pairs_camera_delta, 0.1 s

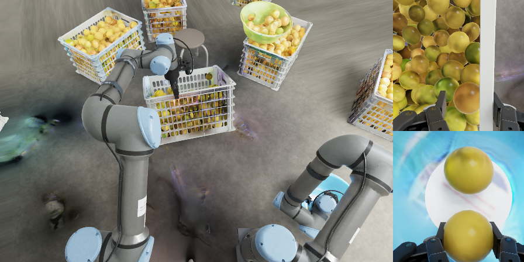R 636 430 1273, 25 38 89, 49 74 -46, 51. L -109 -195 1232, 10 64 76, 23 73 -65, 52. Camera 1331, 1 -54 -84

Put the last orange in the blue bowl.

R: position x=+0 y=+4 z=+6 grip=+37 | L: position x=-1 y=-5 z=+0 rotation rx=+0.7 ry=-0.1 rz=+0.0 grip=-1
